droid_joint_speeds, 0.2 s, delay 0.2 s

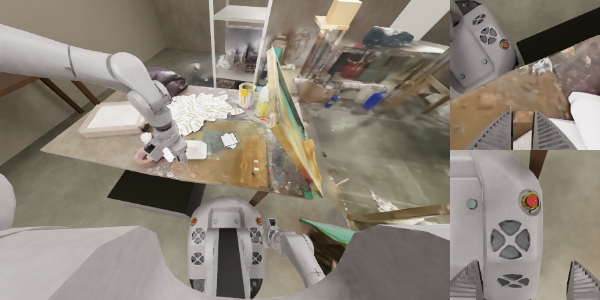R joints -95 0 0 -101 0 -54 0, 42 -229 -330, 4 0 -100, -1 -100 0, 119. L joints -65 59 135 -123 44 -53 -43, 356 225 71, 1 1 -100, 56 83 2, 27. Base. Head 0 55. Camera 52 24 609, 57 -1 -82, -1 -100 1

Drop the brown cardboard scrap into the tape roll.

[0.00, 0.00, 0.00, 0.00, 0.00, 0.00, 0.00, 0.01, -0.24, 0.49, 0.22, 0.90, -0.07, -0.30, 0.14, 0.81, 0.000, 0.000, 0.00, 0.00, 0.00]
